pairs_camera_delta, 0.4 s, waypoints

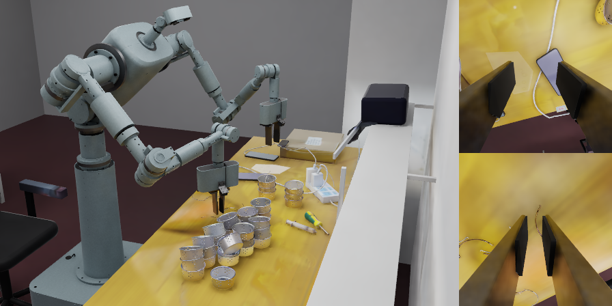R -40 208 1895, 0 94 35, -88 17 -44, 16. L 186 -53 2229, 0 94 34, -64 26 -72, 50. Camera 887, 0 -94 -34

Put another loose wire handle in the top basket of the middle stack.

R: position x=-1 y=+29 z=+9 rotation rx=-0.1 ry=+0.0 rz=+0.1 grip=+1 | L: position x=+0 y=+0 z=+0 grip=+1
